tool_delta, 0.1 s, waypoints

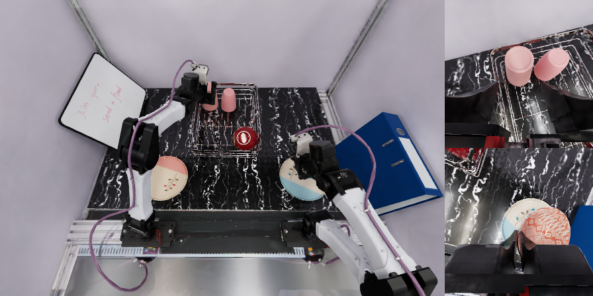R 279 715 337, -12 73 67, 93 -15 33, 6. L -89 692 700, 28 43 86, 96 -2 -29, 86. Camera 854, -1 86 51, 100 1 0

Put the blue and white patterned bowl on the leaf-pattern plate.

R484505512498496498494 L507502501500503502501
